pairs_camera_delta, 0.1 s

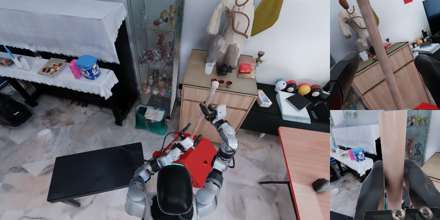R 189 -22 800, -47 -72 51, 88 -36 31, 18. L 161 110 882, 68 -67 29, 71 70 -6, 68. Camera 1797, 0 -64 -77

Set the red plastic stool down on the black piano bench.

R: position x=+0 y=+0 z=+0 rotation rx=+0.1 ry=+0.0 rz=+0.0 grip=-18 | L: position x=-10 y=+23 z=+32 rotation rx=-8.9 ry=+2.2 rz=-4.5 grip=+1
